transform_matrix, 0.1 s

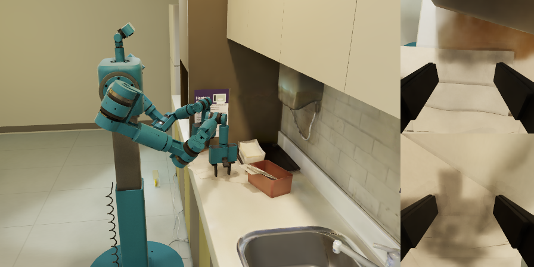R 483 -75 33, -1 2 -100, -99 -16 0, 64. L 427 257 56, -5 23 -97, 97 26 1, 61. Camera 125 -1769 884, 13 93 -34, 99 -14 0
right matrix: 0.156 -0.988 -0.007 0.483 -0.988 -0.156 0.018 -0.075 -0.019 0.004 -1.000 0.033; gripper: 0.064
left matrix: -0.254 0.966 -0.053 0.427 0.939 0.259 0.225 0.257 0.231 0.007 -0.973 0.056; gripper: 0.061

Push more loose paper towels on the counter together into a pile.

right matrix: 0.154 -0.988 -0.006 0.484 -0.988 -0.154 0.015 -0.074 -0.016 0.004 -1.000 0.030
left matrix: -0.252 0.966 -0.058 0.427 0.940 0.259 0.222 0.260 0.229 0.001 -0.973 0.049
